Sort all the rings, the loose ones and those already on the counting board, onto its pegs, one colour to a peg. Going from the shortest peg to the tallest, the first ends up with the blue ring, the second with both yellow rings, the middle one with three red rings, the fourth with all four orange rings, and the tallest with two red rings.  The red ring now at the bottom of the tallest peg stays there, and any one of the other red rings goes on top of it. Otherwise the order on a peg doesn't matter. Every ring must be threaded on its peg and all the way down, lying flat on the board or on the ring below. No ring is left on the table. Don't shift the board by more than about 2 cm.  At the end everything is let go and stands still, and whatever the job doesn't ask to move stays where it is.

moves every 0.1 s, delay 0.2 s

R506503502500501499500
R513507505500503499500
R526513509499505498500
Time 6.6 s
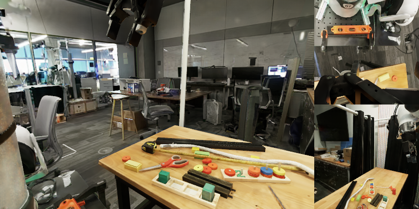C511 R480486342459591499437473573080e414420271

R536519512498507497500
R537519511498508497500
R540520511497508497500
R543519512496509496500
R547518513496509496500
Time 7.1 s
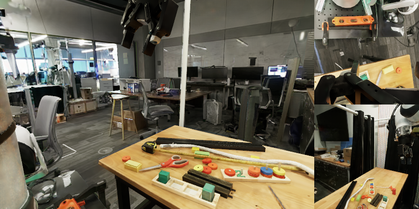C511 R489492347462592502441474576080e418418276

R538512509496507497500
R539513509496507497500
R542514510496508496500
R546517512496509495500
R537513509497507496500
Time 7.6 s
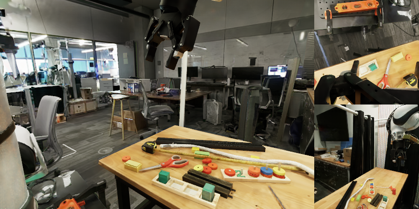C511 R503500352466594503448478583080e427414284

R538514509497507497500
R541515510496508496500
R547517512496509496500
R538513509496507497500
R539515510496507497500
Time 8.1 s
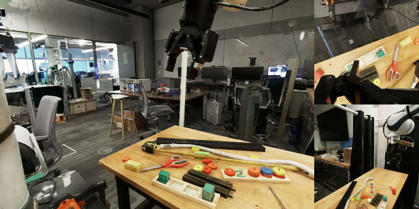C511 R515506356470595505455482587080e436412291

R542516511496508496500
R547518513496509495500
R538514509497507497500
R539515509497507497500
R542516510497507496500
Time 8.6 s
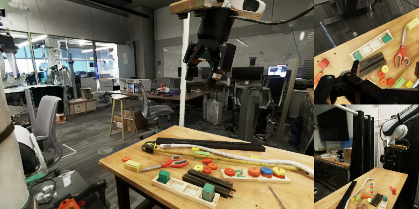C511 R526512360474596505461485591080e444412298

R547518513497508496500
R538514510497507497500
R539516511496507497500
R542517512496508497500
R546519514496509496500
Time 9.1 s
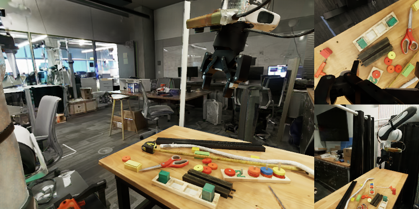C511 R538518364478597505468487594080e454413305

R538515510497507497500
R540517510497507497500
R542517511497508496500
R547519513497509496500
R538515511497507497500
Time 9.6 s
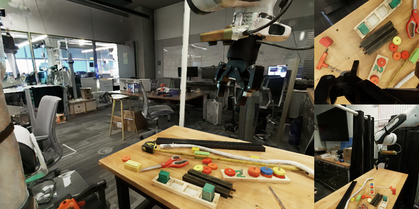C511 R551524368482598505476490597080e463417312

R540517511497507497500
R542518513497508496500
R547520514497509496500
R538516511497507497500
R540519511497507497500
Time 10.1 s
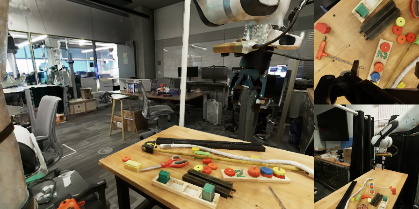C511 R564530373487599505484493599080e472422318

R542520512497508496500
R546522514497509496500
R538518511497507497500
R537523511497507496500
R538527512497508496500
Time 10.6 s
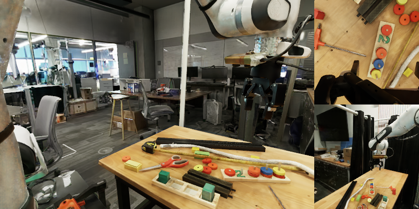C511 R576537377490599504493495600080e481429324

R540531513497509495500
R533526510497507496500
R530527510497507496500
R526526509497507497500
R524525508497507497500
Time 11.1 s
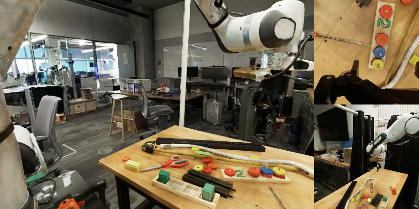C511 R586547381495600503501497600080e488437330

R521523508498506497500
R519520507498505497500
R514513505498504497500
R512511504498503497500
R510509504498503498500
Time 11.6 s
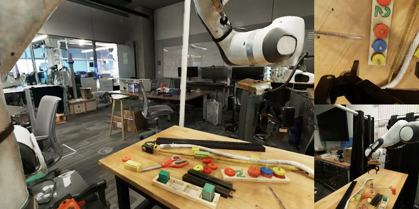C511 R591555383497600502508498600080e493443333

R509509504498503498500
R509510503498503498500
R509511503498502498500
R509511503498502498500
R508509503498502498500
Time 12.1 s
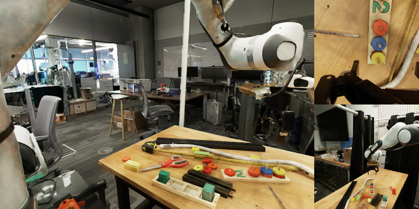C511 R593558384498600501510499600080e494446335

R507506502498502498500
R506503501
R506501501
R505501501
R505501500
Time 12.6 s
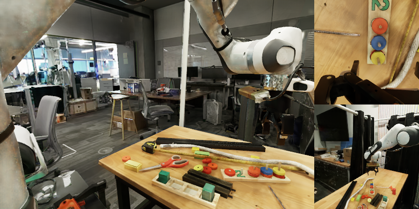C511 R594560384499600501511499599080e495447336

R504502500
R503502500
R502501500
hold
hold
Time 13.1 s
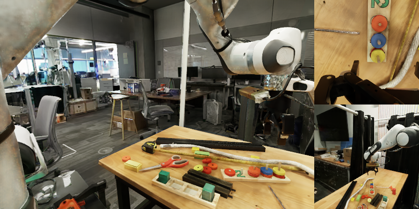C511 R595560385500600500512500599080e495448336

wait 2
R498500499
R498500499
R498500499
R498500499
R498500499
R501506498501500500485
R504512498501500500485
R510525497501499500488
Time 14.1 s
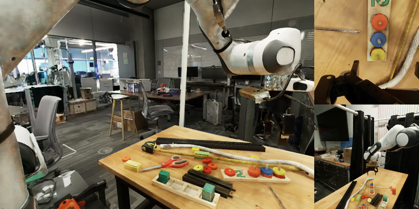C511 R595560385500600499512501599077e496449337

R517536497
R517531498
R519534501
R518534503502497500500
R516528505503497500500
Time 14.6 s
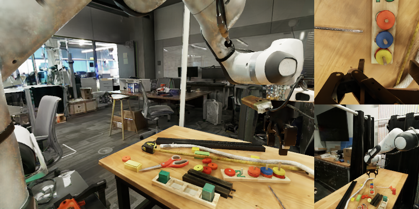C511 R598570382500600498513502599065e499454338

R513527506503497500500
R510524507504498500500
R508521508504498500500
R507519508504498500500
R506514508504498500500
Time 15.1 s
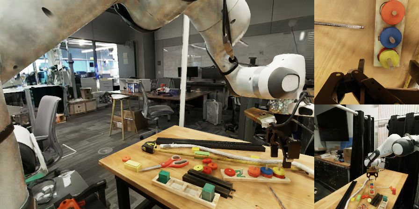C511 R600580381500600496512504599065e502462339

R506512507504498501500
R505510507504499501500
R505510506505499501500
R504511506505499501500
R504512506505499501500
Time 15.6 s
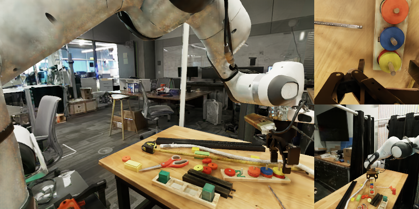C511 R601584382500600496511504599065e503465340

R504509507505499500500
R504506507504499500500
R504504507504499500500
R503502507504499501500
R503502507504499501500
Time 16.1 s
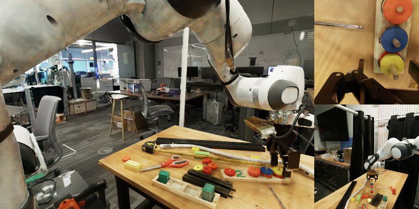C511 R601587382500600496511504599065e504467340

R502502507504499501500
R502502505504499501500
R502502503503499501500
R501501502
hold
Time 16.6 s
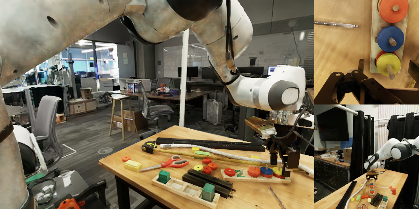C511 R602587383500600499511501599065e505468339

hold
hold
hold
hold
hold
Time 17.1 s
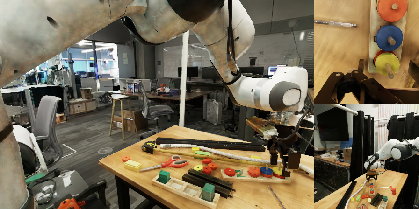C511 R602587384499600500510500599065e505468339

R500499500500500500486
R500499500500500500486
R500499500500500500460
R500499500500500500460
R500499500500500500460
R500499500500500500460
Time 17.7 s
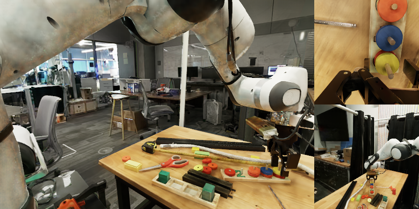C511 R602587384499600500510500599044e505468339

R500499500500500500464
R499500500500500500464
R499500500500500500464
hold
hold
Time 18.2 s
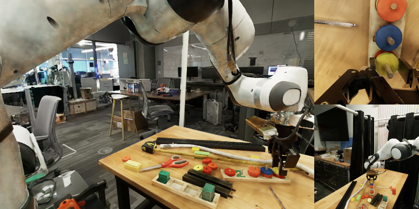C511 R602587384500600500510500599035e505468339

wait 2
R497496498
R494492497
R494486496
R494481496
R493477496
R492475495
R490475494
R489475493
R488476493
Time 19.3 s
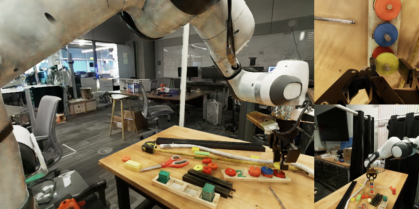C511 R603580385501600502510498599035e504464338

R488476492498500502490
R489476492497500502490
R489476491497500502490
R483478492498500500490
R478479492500500498490
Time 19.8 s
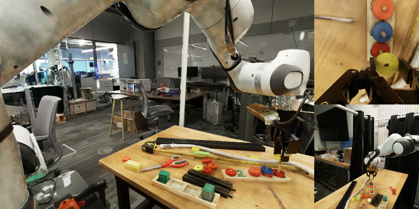C511 R603574385502600502510497599035e502459337

R464487494502500496490
R453493495503500493490
R447498495504500493490
R441500495505500493490
R438499494505501493490
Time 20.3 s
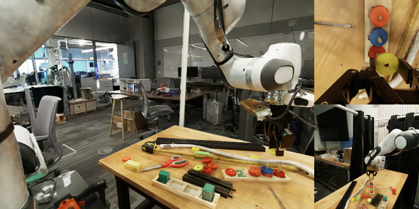C511 R594571386509599506509493599035e495449337

R437498494506501492490
R450495494504501495490
R453497494505501495490
R459499496505501495490
R464500496505501495490
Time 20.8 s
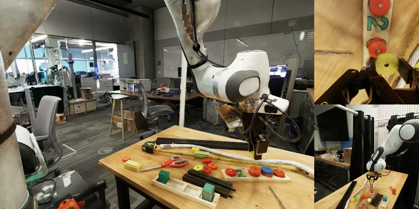C511 R579573387518597513508486599035e488440336

R471506496503501497490
R479508497
R486508498
R491507499
R494507500
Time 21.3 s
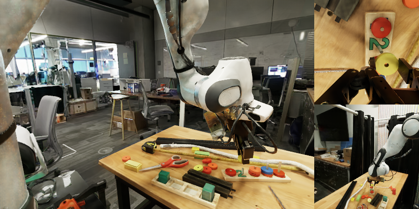C511 R571577386522596515508483598035e485438336

R496509501
R497510501
R498511501
R498511501
R499508501
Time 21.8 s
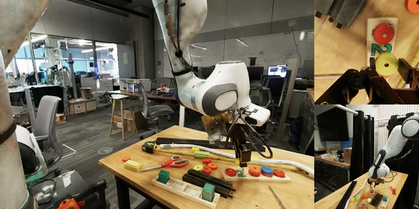C511 R570579386522596515509483598035e486439336

R500505501
R501502501
R501501502
hold
hold
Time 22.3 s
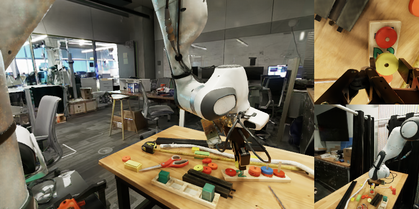C511 R570581386522596515509483598035e487440337

hold
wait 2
R504502502
R507503503
R507503502
R506504502
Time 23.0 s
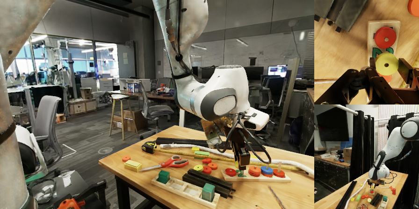C511 R570582386522596516508482598035e487440337

R504505502
R503504502
R502503502
R502502501
hold
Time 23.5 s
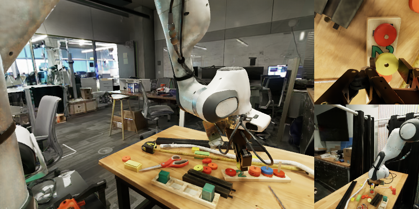C511 R572583387522596516508482598035e489442337

hold
R500501501
hold
hold
R500501500
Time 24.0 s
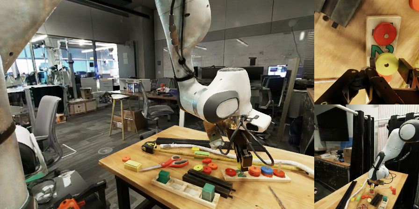C511 R572584387522596516508482598035e489442338

R500501500
R500502500
hold
R501502500
R501502500
R501502501
R501502501
R500503501
R500503500
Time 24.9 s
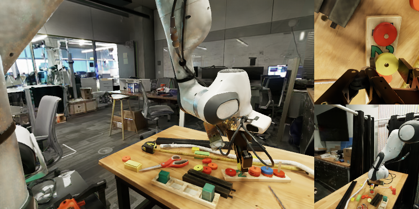C511 R573584387522596516508482598035e489443338

R500503500
R500503500
hold
hold
hold
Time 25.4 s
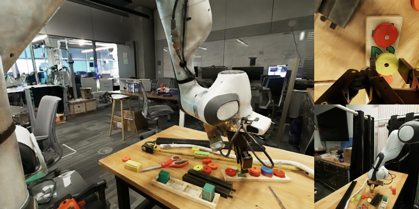C511 R573585387522596516509482598035e490444338

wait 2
R500501500499500501490
R500502500
R500503499498500503490
R500504499497500503490
R500506498495500506490
R500509498493500509490
R500510498491500511490
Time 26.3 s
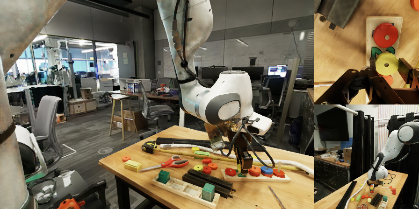C511 R573586387519597515509483598035e490445339

R500512498490500511490
R501511498492500507490
R502509497493500504490
R502506497495501501490
R502503496495501500490
